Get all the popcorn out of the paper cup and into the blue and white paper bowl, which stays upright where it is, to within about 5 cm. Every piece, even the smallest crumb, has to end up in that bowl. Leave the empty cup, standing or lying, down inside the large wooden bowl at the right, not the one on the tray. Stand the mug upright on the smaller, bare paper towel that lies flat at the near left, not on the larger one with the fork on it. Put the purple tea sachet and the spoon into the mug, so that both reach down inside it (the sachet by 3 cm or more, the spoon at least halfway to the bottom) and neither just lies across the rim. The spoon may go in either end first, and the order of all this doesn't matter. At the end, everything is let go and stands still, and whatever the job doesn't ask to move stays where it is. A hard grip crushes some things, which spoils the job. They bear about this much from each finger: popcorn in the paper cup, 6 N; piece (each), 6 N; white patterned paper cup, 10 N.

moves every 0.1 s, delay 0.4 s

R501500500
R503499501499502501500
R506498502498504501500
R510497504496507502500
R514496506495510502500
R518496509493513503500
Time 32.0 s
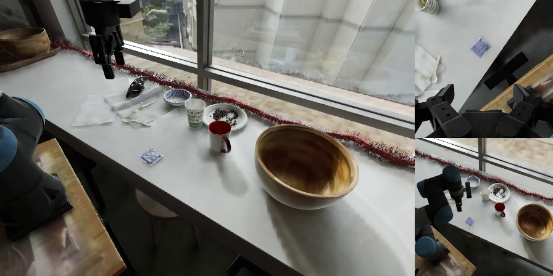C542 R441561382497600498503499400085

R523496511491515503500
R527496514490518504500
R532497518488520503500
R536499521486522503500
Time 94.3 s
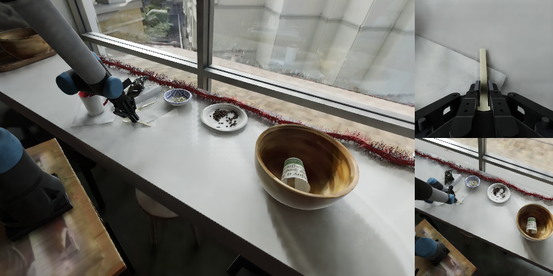C542 R422642438548587485470500405010

R500494500
R500489500
R500483500
R500480500
R499478500501499506490
R499478500501497512490
R498478500502496518490
R498478500503495522490
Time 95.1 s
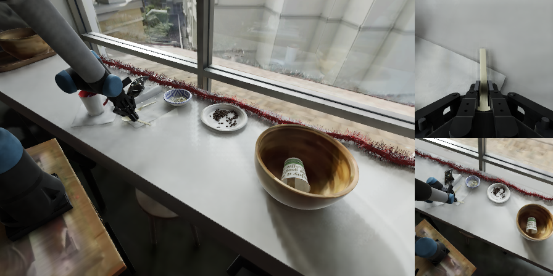C542 R422640438548587485470500405010

R498478500503494524490
R497477500504494525490
R497477500504494526490
R497477500504494526490
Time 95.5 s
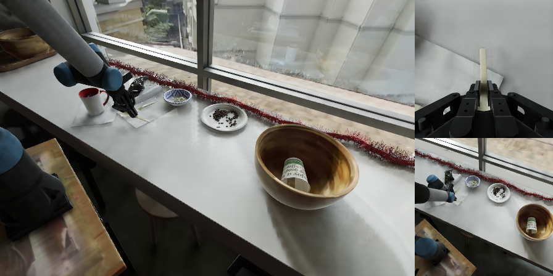C542 R422635438541590486471498404010

R498482500503496520490
R499487500502497514490
R499493500501498508490
R499496500500499504490
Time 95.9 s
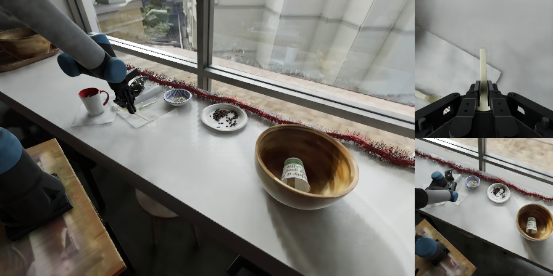C542 R421630438525596490476496403010

hold
hold
hold
hold
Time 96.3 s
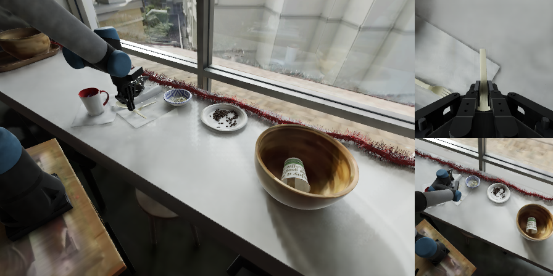C542 R421626438509599493480495402010

hold
hold
R497500502500500502490
R487497507500498506490
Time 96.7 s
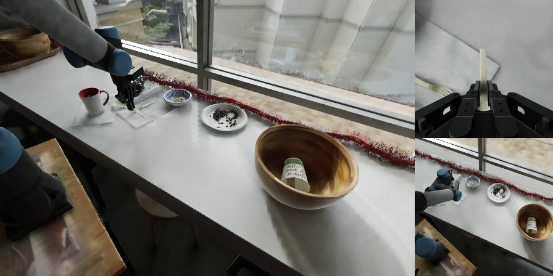C542 R421626438508599493481494402010

R471491514500495514490
R452483522501491523490
R433471529502489531490
R418457533503487538490
R407441535504487543490
R401427536504489546490
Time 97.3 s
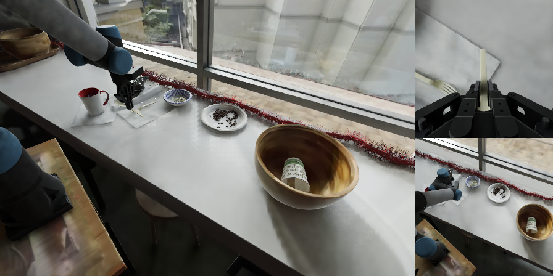C542 R418625439503600493482493402010

R401415534505491546490
R424431526504494535490
R431428524504496533490
R439430521504498529490
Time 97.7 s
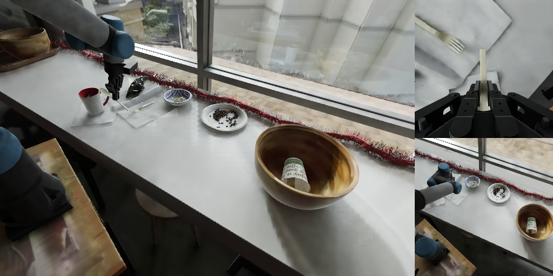C542 R400616447474596494495492400010

R446433519504499526490
R457445515504500521490
R471461510503500514490
R482477506502500509490
